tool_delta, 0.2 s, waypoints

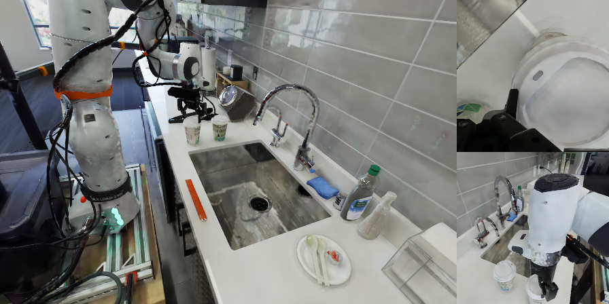R -147 500 990, 0 100 0, -93 0 37, 78. Camera 628, 3 56 83, 100 -6 0

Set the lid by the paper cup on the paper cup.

R500500499500500500510
